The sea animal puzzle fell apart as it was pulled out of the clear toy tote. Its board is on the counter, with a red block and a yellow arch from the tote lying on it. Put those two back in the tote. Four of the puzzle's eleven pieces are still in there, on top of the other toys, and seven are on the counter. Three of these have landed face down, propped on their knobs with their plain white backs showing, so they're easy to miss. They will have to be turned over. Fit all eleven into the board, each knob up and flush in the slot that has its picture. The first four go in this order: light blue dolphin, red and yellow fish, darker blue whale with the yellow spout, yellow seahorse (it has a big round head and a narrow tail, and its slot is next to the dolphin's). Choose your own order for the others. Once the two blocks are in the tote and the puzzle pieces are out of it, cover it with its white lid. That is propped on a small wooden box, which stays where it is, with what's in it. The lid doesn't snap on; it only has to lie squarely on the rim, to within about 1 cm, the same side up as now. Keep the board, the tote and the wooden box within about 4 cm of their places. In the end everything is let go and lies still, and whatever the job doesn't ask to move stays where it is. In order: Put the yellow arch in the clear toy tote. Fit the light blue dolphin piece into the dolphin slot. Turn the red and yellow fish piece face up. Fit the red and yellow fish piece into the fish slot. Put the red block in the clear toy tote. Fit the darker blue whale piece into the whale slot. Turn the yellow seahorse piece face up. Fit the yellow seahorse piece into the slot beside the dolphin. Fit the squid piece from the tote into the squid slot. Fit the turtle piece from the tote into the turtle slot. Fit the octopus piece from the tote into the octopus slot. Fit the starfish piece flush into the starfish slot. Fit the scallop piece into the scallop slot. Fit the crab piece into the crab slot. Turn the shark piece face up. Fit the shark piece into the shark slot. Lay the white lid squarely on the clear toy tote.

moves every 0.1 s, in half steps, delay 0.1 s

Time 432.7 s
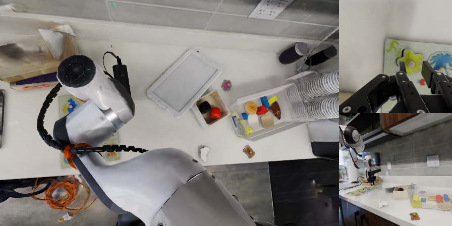C576 R460660288495600508520509402030e532551196

R483472498481518488500
R483494501484512494500
R486508504489506498500
R486514504490504499500
R487512502492502500500
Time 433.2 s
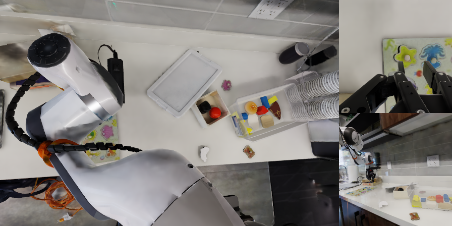C576 R459653288502600503512503401031e529552196

R487508499492502500500
R486504504
R489498506
R493494507
R497494506
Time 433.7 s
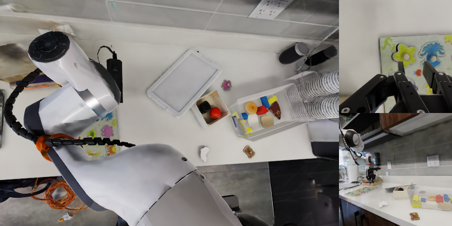C576 R458656288502600499510499401031e528554198

R501494501
hold
hold
R503500497
R503500497
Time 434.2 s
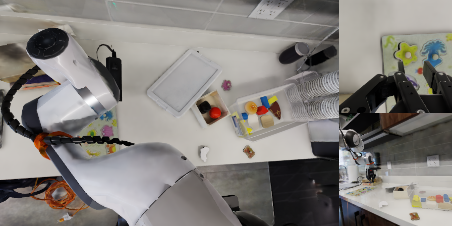C576 R457655288502600499510499401031e528555198

R503500497
hold
R503500497
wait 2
R503514497
R503528497
R503554497
R501574501
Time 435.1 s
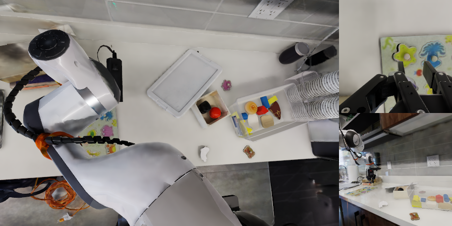C576 R458656288503600498511498401031e528555198

R497576506
R495572509
R492554512
R491538510507498501500
R491522513507498501500
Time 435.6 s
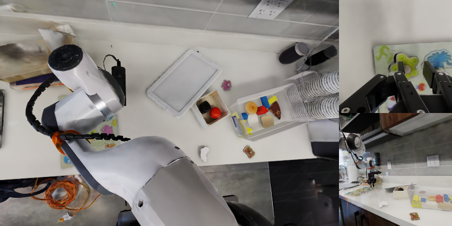C576 R459668286502600496510496401031e527559201

R492512512507498501500
R494508513507498501500
R494506513507498501500
R494506513507498501500
R494506513507500501500
R496506510506500500500
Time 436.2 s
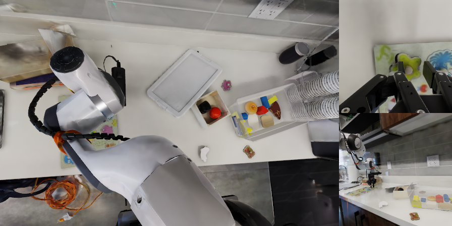C576 R458669287502600497511497401031e527559201

R497506506
R497504503503500500469
R499502501501502499469
R500500500501502499473
R500500500500502500483
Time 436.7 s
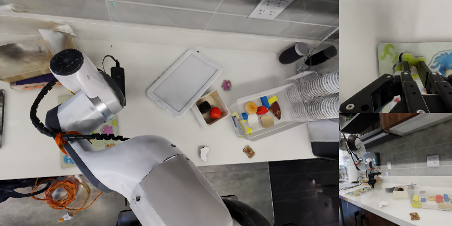C576 R458670288502600499512499401014e526560201

R501500499500502500489
R501500499500502500490
R501500499500502500490
hold
R500482500
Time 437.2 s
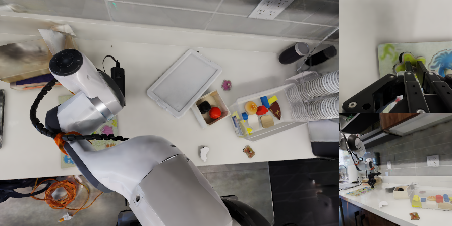C576 R458670288502600500511499401011e526560201

R500464500
R499450501498498490490
R499440501496498480490
R497454500496498472490
R496474502494498471490
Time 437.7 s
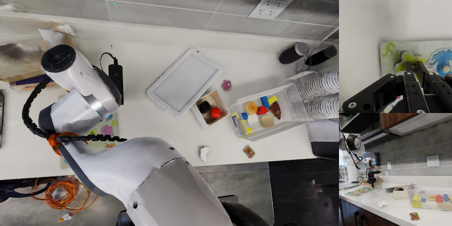C576 R458666288506600500511499401011e525560201

R496502504495500479490
R500526508495500488490
R505526510495502493490
R508516509496502496490
R503502508
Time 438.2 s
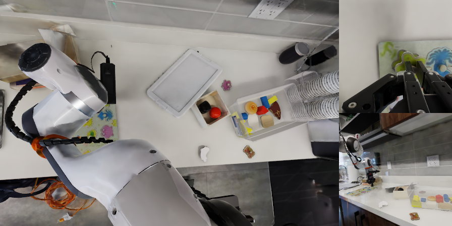C576 R458666288516599499512497401011e520563200

R500494506
R499494504
R500494503
hold
hold
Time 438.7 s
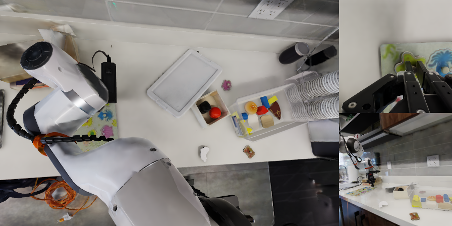C576 R458666289516599499511497401011e520564201

hold
R496502499
hold
hold
hold
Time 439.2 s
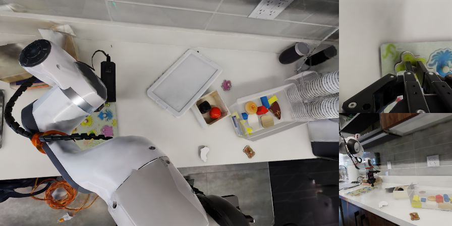C576 R458666289517599498511496401011e520565201

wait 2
R503506500497498503490
R504512498493496505490
R504518498493496505490
R501524499496498504490
R499520499
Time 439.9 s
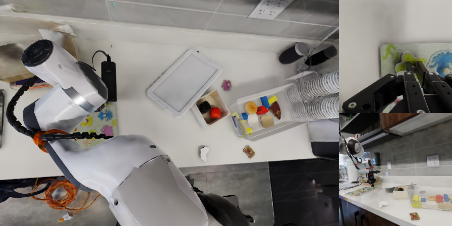C576 R459668289517598497512494401011e520566202

R496512499
R494506500
R495502503
R495502503
R495502503
R495502503
R495502503
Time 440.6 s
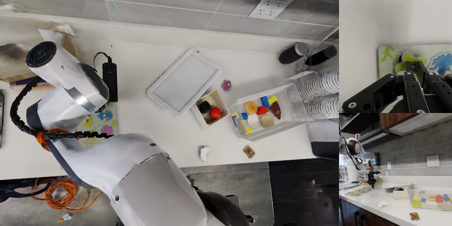C576 R459669288517598496513494401011e520567202

R493502502
R493504499
R491504498
R491502498
R493502499
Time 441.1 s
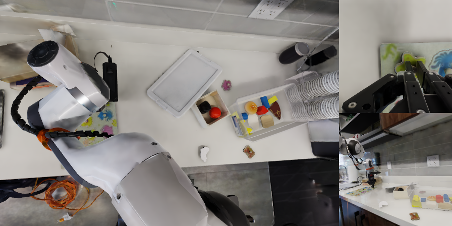C576 R458670289515599496513494401011e520567203

R494500500
R496500502
R496500502
R496500502
hold
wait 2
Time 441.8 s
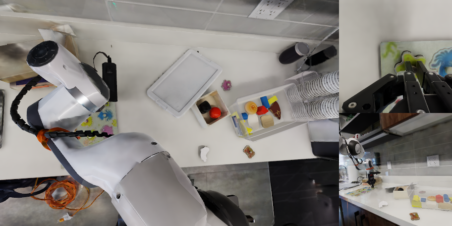C576 R457670289515599496513494401011e520567203

hold
hold
R501498499499500499516
R503498500499500499516
R504498498499500499515
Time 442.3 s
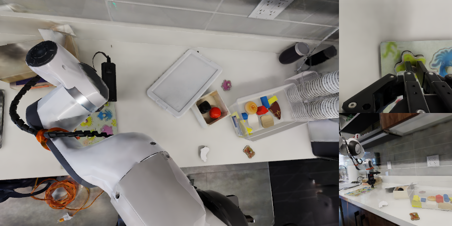C576 R456670289514599496513494401016e520567203

R504498498499500499506
R505498497
R505498497
R505498497
R504498498
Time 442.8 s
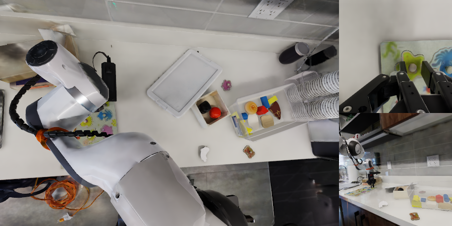C576 R457670289514599496513494401026e520568203

hold
hold
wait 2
R499482501
R496464502
R520446507500502500500
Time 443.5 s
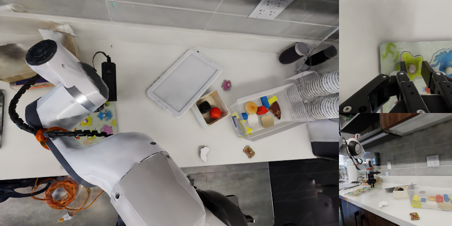C576 R457669289515599495513493401026e520567203

R547434510501504501500
R602438518501506501500
R647446522502508504500
R681460520500510506500
R695468516502512507500
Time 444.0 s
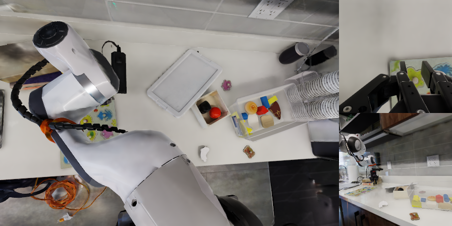C576 R469659294514599495510494401026e525562202

R693474512503512508500
R687474509505510507500
R682474507505510507500
R678474509506510508500
R675476509507510507500
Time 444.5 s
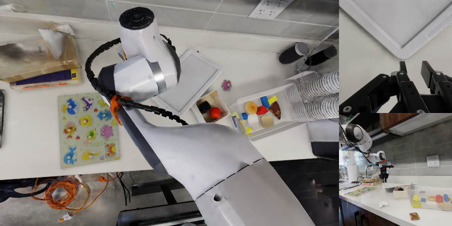C576 R506653302511599493502493400026e541552200

R675476512507510507500
R674478513507510507500
R672478517507510507500
R671478519509508508500
R671478522509508508500
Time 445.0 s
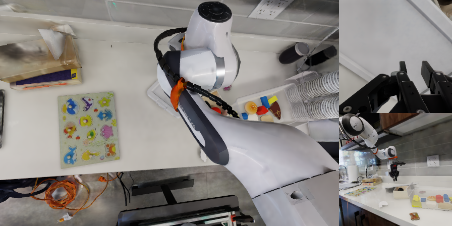C576 R541648307507600494494495400026e553547197

R670478526509510508500
R670476532507510507500
R671484537507510507505
R671492540506510505505
R665518540503510505500
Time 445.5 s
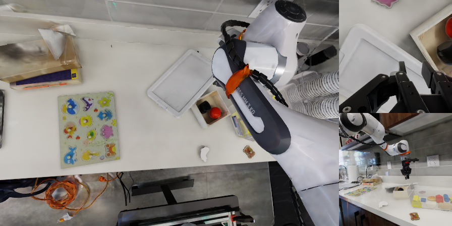C576 R575643311504600498488498401030e564548197

R661540542502510507500
R627568538502508507500
R598586534502506507500
R554582527
R527570524
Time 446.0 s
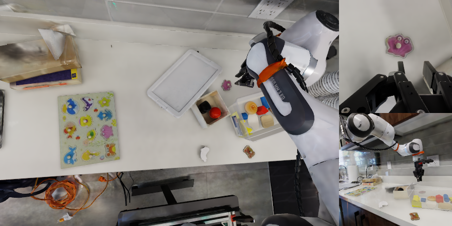C576 R603652315500600498483498402031e573558202

R511542521
R507520519
R505508518506502500500
R505504515507502498500
R504506514506502500500
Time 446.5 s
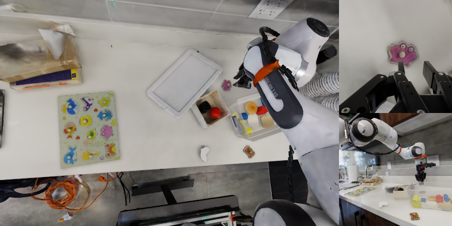C576 R603656316500600497483497402031e575562205

R505508512
R505510510
R505508507
R503506503
hold
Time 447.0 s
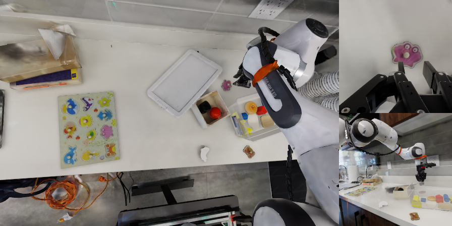C576 R604657318500600499482499402031e575563205

hold
hold
hold
hold
hold
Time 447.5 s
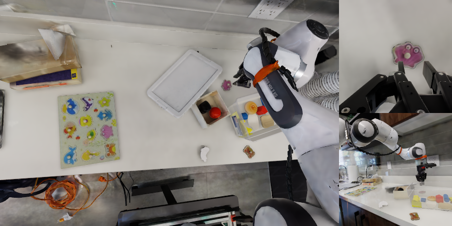C576 R604657318499600500482500402031e576563205

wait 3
R501514499
R501528499
R500554500
R501576501
R501578501
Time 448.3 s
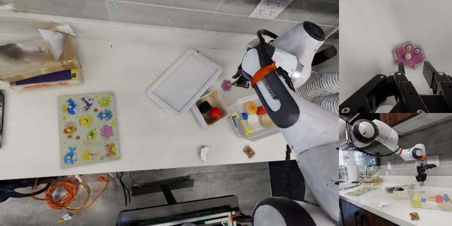C576 R604661318499600500482500402031e576564206

R501570501
R503550500
R503534500
R503518500
R504510498
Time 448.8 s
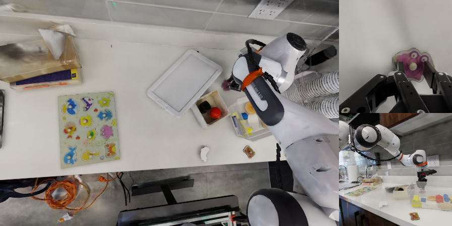C576 R603671318499600500481499402031e576569208

R504506498
R504506498
R504506498
R504506498
R504506498
R501504499
R501504499500500497469
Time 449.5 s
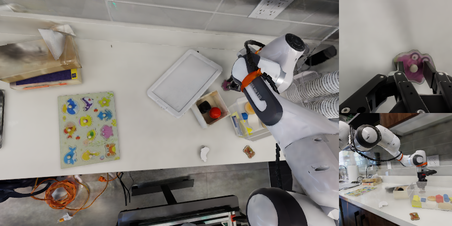C576 R604672318499600500482499402031e576569208

R501502499500500500469
R501500499500500500473
R500500500500500500483
R500498500500500500489
R500498500500500500489
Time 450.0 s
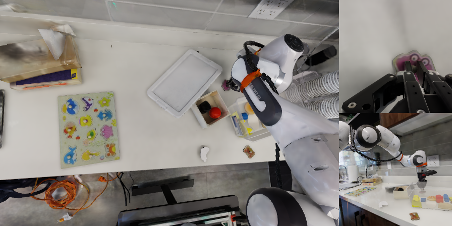C576 R604673318500600500482500402011e576569208

R499498499500500500489
R499498499
R499480499
R499462499
R493416496500502500490
R487376494500504500490
R461344478497516500490
R437330462496528502490
R398358441496546502490
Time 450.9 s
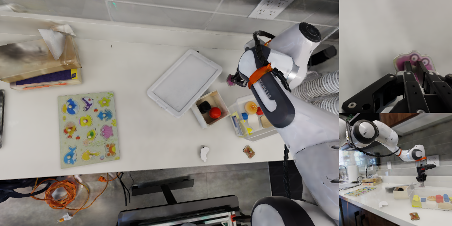C576 R603657320501600502477503403011e574562205

R367392421497558503490
R342444404497570503490
R331480395499576501490
R330506393501580499490
R333518393501582499490
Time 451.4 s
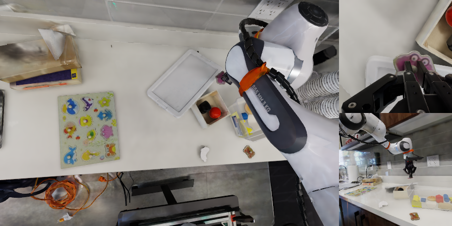C576 R577641312503600502442503419011e563546194

R337520394503582497490
R343518397501582496490
R347514401503582494490
R349512405502582491490
R351512409502582491490
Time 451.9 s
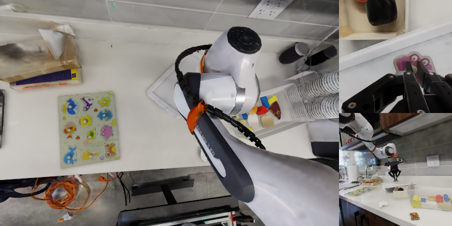C576 R544647296505600500409505459011e552537184

R349512413502582491490
R349512416501580493490
R351514420501580493490
R350514422500580492490
R350514422498582493490
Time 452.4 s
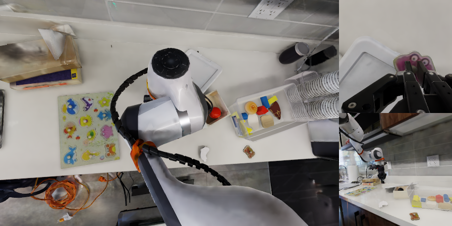C576 R513651281508600497401508511011e542534179

R348516423497582492490
R347518422494582492490
R346520424491580492490
R343520429490580493490
R352520437488574495490
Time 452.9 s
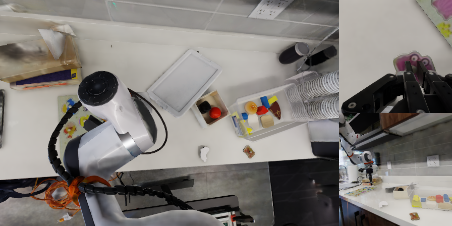C576 R483654266509599494420510559011e533535177

R361522445489568498490
R396538458489554498490
R423554466489540498490
R456554477489524498490
R475550489493514499490
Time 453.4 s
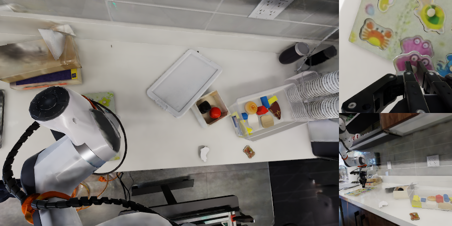C576 R463661256507599489446513583011e525539179

R482530500494506500490
R482514502
R482502502
R483498504
R485496502
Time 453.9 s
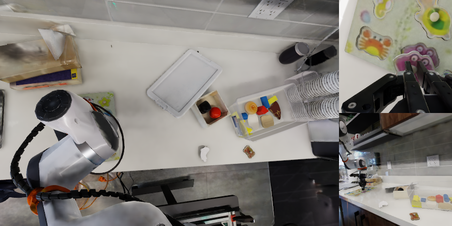C576 R462666255507599487450515585011e523542182

R486498501
R489500498
R494502495
R500500494
R504498496
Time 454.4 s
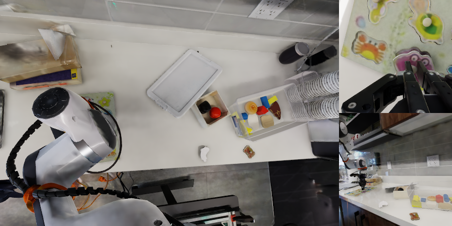C576 R460666256506599486450515585011e522543182

R505496497
R504496498
R504498498
hold
hold
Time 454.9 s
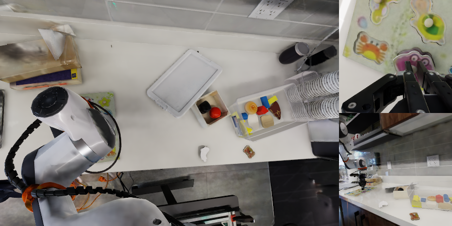C576 R460666255506599485450516585011e522543183

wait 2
R500506500
R499514499499502501490
R497520497
R499526499
R497524500
R496518502
R495512503
R493508505
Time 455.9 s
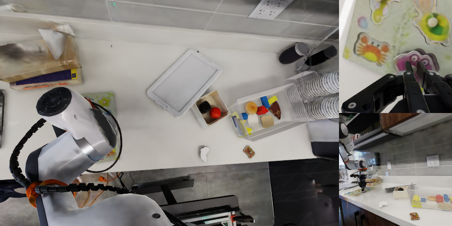C576 R461669254507598483451518585011e521544184

R492506506
R493506507
R495506506
R496506504
R497504503
R499502504
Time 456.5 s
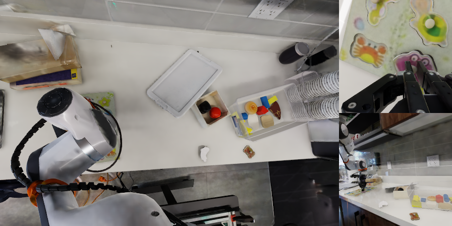C576 R460670255506599484451516585011e521544184

R497500506
R498498509
R497498506
R497498506
R497498503
R497498503
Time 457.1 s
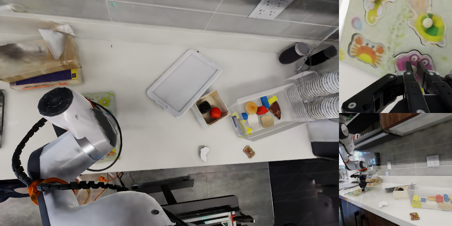C576 R460670256506599485451516586011e521545184

hold
hold
hold
hold
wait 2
R501500499500498500515
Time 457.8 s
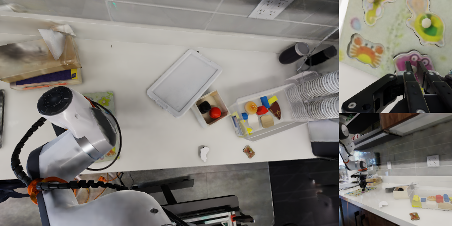C576 R459670256505599485451516586011e521545185

R503498497500498500515
R503498497500498500515
R503498497501500499505
hold
hold
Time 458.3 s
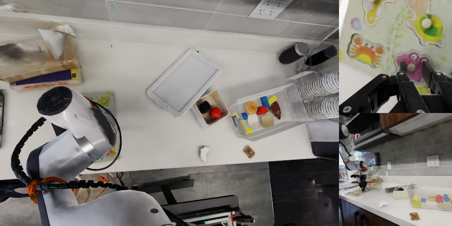C576 R459670256505599485450516585026e521545185

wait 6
R504498498
R506498500
R506498500
R506498500
R504498498
hold
hold
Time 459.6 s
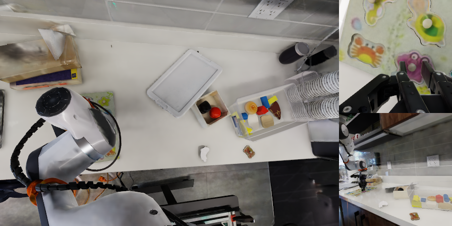C576 R459670256506599486450515585026e521545184

hold
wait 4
R497482506
R496464507
R523444504500494500500
R550432502500490500500
